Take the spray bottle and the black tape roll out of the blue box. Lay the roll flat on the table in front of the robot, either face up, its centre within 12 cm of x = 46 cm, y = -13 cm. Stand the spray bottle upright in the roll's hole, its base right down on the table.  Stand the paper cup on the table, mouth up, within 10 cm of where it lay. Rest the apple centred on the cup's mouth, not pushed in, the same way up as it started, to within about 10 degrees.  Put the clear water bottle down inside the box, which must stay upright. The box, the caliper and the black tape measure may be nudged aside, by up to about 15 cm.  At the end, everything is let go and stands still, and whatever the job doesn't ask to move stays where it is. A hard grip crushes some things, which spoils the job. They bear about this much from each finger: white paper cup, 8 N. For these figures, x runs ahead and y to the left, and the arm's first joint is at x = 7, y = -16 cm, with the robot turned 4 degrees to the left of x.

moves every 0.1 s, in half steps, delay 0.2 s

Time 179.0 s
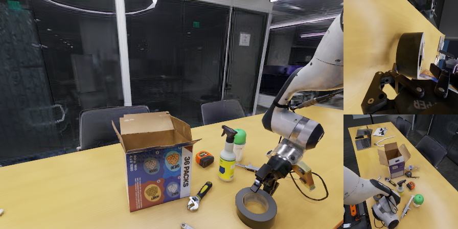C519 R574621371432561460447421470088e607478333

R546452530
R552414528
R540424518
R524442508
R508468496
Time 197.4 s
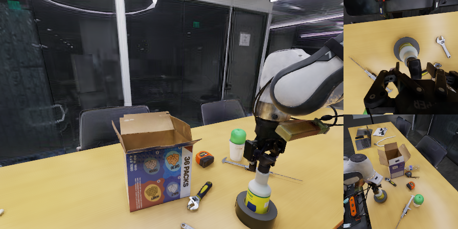C519 R572584365500600501406500467075e621456275

R484384518
R464408538
R454442546
R442474558494498498500
R432496566490498498500
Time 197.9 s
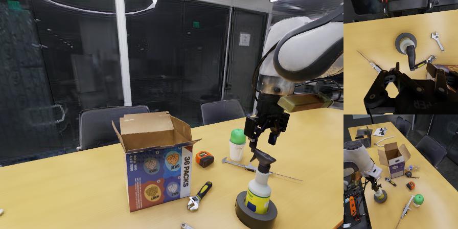C519 R571566370499600504406500467075e625457269

R424508572490500498500
R434512554488500498500
R430516556488500500500
R426516558490500504500
R420516566490500506500
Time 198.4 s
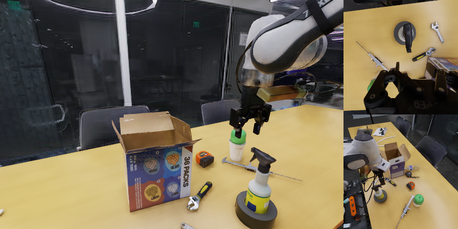C519 R564564381500600504406502466075e618456279

R432514552490500504500
R430526552490500508500
R428536554488500512500
R422544560488498516500
R434536550490498514500
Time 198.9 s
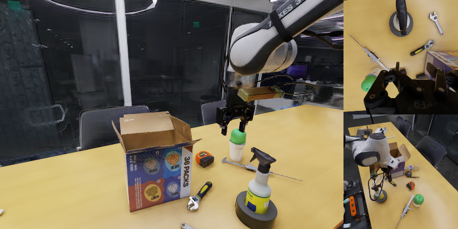C519 R555567392499600502405499468075e609457292

R438548552490498518500
R438558552490500522500
R436568556490500526500
R450554546492500522500
R448560544490500522500
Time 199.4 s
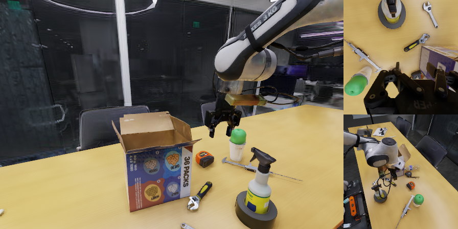C519 R546575400490599497406489468075e602461303

R442564544490500526500
R434572548488498530500
R444558538492498524500
R442564540490500526500
R438568540490500530500
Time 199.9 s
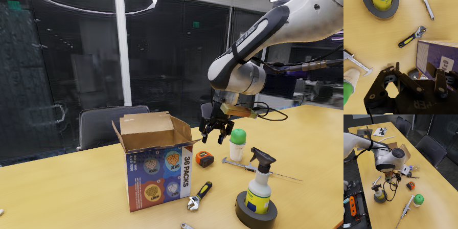C519 R540586407477597493408476470075e597466313

R432576542488500534500
R444560536492500528500
R442566536492500530500
R436570536490500532500
R430576538490502536500
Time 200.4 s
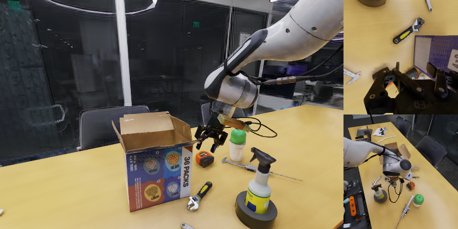C519 R535598412464592488412462472075e594474325

R442560532492500530500
R434562520492500526500
R422560510492500524500
R420550502494500522500
R412544490496500518500
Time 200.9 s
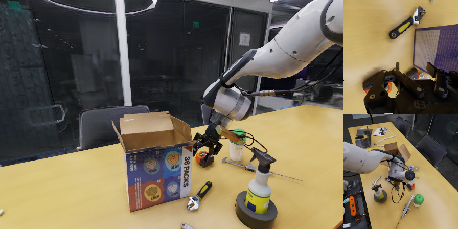C519 R529610416451586484418449474075e594484335

R410536482498502514500
R408522474500502510500
R408512470500502508500
R408504468500502508500
R410502466498504506500
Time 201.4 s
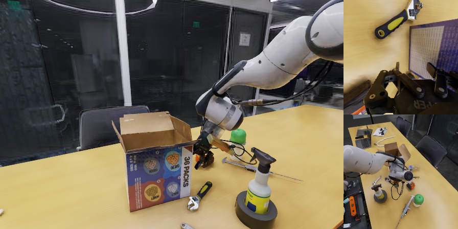C519 R518617413447583482421444475075e591489339

R416502464496504506500
R424504466496506504500
R432504470496506504500
R448504478496506504500
R454504480494506504500
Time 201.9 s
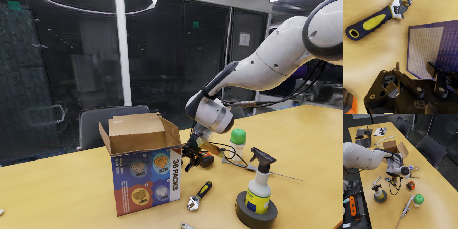C519 R506617408446582482422443472075e587490338

R458504482494508504500
R458504482494508504500
R454504480494506504500
R454506480494506504500
R454506480496506504500
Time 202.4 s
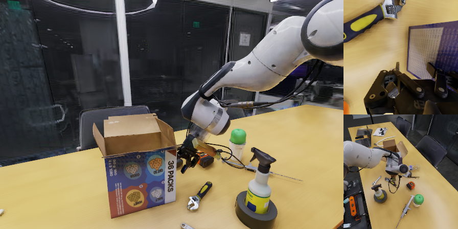C519 R502617406446583482422444473075e585490337

R456506482496506504500
R460504484496506506500
R466504488494506506500
R470504490494506504500
R472504490494506504500
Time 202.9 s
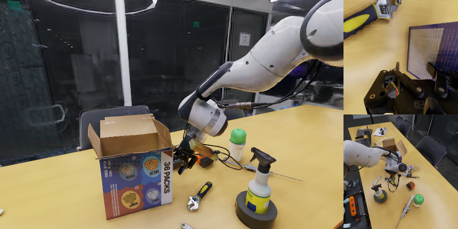C519 R499617404446583483422444472075e584490336

R472504490494506504500
R472504490494506504500
R476504492496506504500
R482504496
R490502500
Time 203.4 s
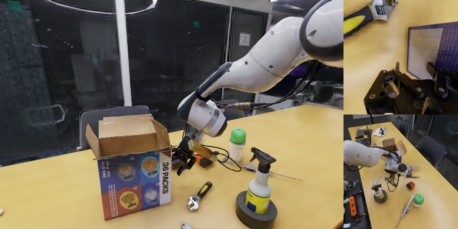C519 R497617403445582482422442474075e583491337

R496500504
R500498504
R502498504
hold
hold
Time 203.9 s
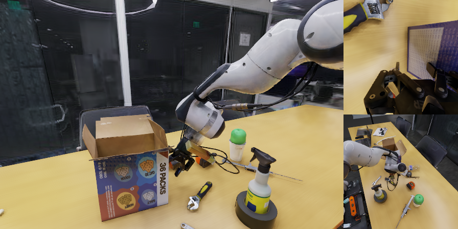C519 R495618403444581482423441476075e583491337

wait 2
R512490526502502500500
R520480554502504500500
R526476566
R516476580504508500500
R502478582504510500500
R490482574504510500500
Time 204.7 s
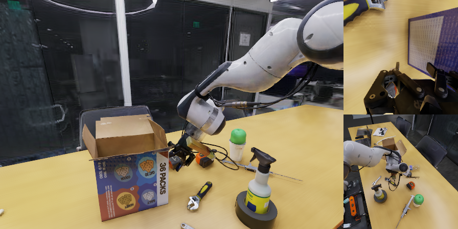C519 R497615410443581487422441478075e583492337

R482484576506510500500
R480484582508512498500
R482488582510512496500
R482488588510514496500
R480488586510514496500
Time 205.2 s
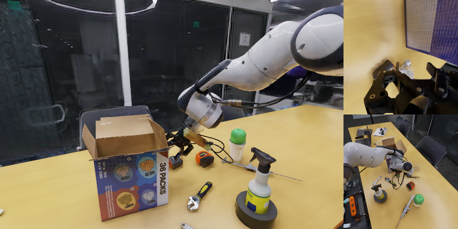C519 R494609425439579495422439483075e583495340

R482490582510512496500
R488496562508508494500
R490500554508506494500
R492500548508506494500
R492500544506506494500
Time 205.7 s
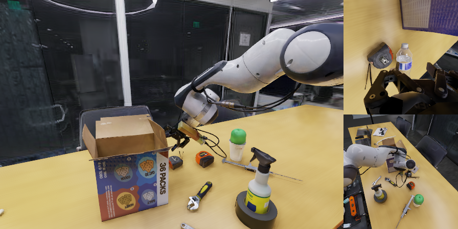C519 R491605437438578504422439487075e581500342

R494500540506504494500
R496502534506504494500
R498502530506502494500
R498504528504502492500
R500504526504502492500
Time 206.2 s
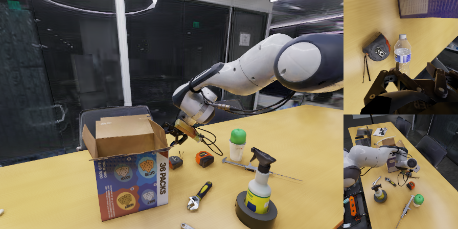C519 R489603444438578509422439489075e579504343

R500504526504502492500
R500504520504500492500
R502506516504500492500
R504506510504498494500
R506508506502498494500
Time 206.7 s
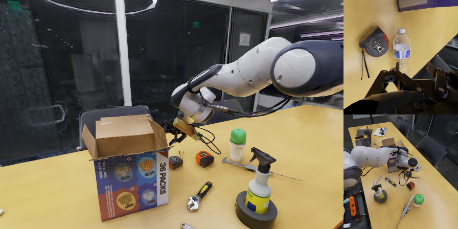C519 R488602448438578512421439491075e578507343

R506508506502498492500
R506506506502498492500
R504506504502498494500
R502504500
hold
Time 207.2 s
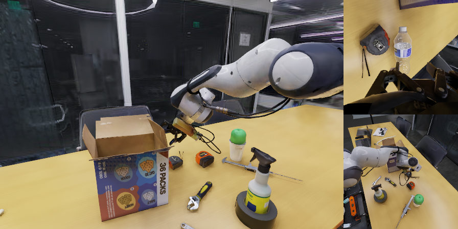C519 R488603449440579513420440490075e577508344

hold
hold
hold
hold
hold
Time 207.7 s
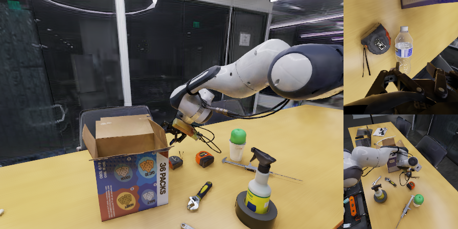C519 R488604449441579513420442489075e577509344

R490528500500498498500
R482556502502496494500
R478570504502496494500
R470580508502498494500
R468574512
R468562516504500496500
R474544518
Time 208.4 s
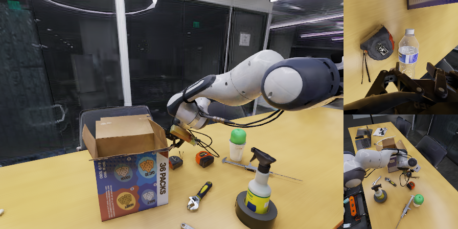C519 R486613448443581512418444488075e574515344

R476534520
R480526518
R482522518
R486520514
R486518512
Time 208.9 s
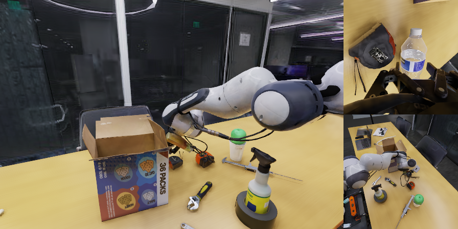C519 R481622450445582513417446487075e571526345

R488518510
R488516510
R488516508
R492512508
R496506506
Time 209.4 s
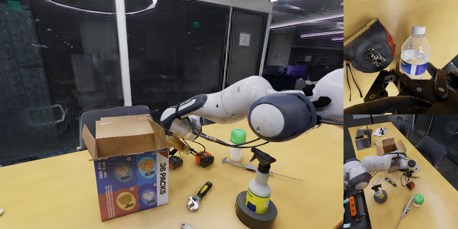C519 R479625451445582513417446487075e570532345

R500504506
R502502504
R502502504
hold
hold
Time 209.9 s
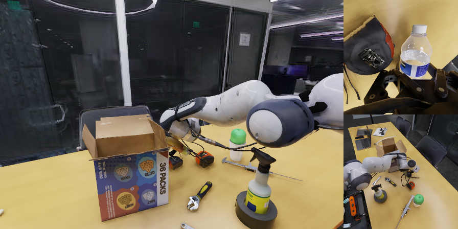C519 R478626451444582514417446486075e569534345

hold
hold
hold
hold
hold
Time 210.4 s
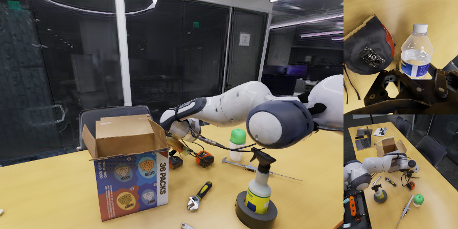C519 R478626451445582513417446487075e569535345

R500500500500500500460
R500500500500500500460
R500500500500500500460
R500500500500500500460
R502476500500500500460
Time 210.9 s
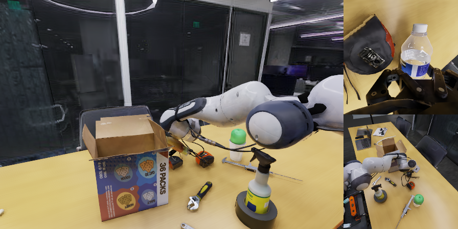C519 R478626452444582514417446487065e569535345

R502450500500500500460
R506406500500502500460
R510372496
R540354488492514496490
R570352480484524494490
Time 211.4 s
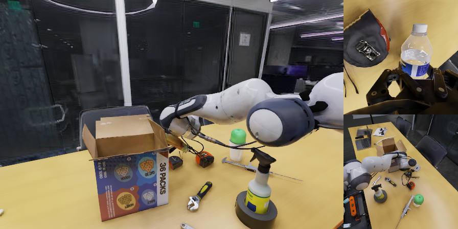C519 R477620453444581515417445487063e570532345

R598360472480534490490
R612370464476540488490
R614374454476544488490
R610376446476546488490
R592378432476548488490
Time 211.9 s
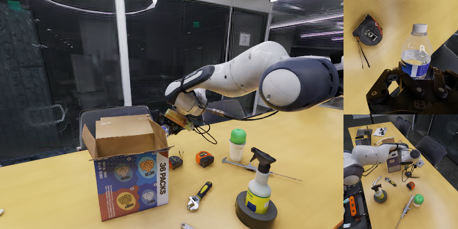C519 R488594457448583519416446506063e573510342

R576382420474548490490
R548386406476550490490
R528392396476550492490
R502400382476550492490
R484406372476550494490
